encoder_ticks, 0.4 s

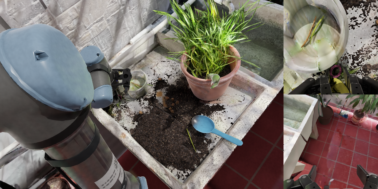R joints -72 -53 -112 -78 81 16, 368 -371 413, 47 -2 -88, -1 -100 2, 88. L joints -52 -102 -131 -26 90 -256, 453 488 22, 14 11 -98, -90 -40 -17, 34. Camera 80 -2 753, 45 42 -79, 44 -87 -22
1232,1451,770,1156,2964,2226,88,1454,888,555,1747,3072,-868,34

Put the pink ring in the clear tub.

1232,1451,770,1156,2964,2226,88,1454,886,555,1748,3072,-868,0
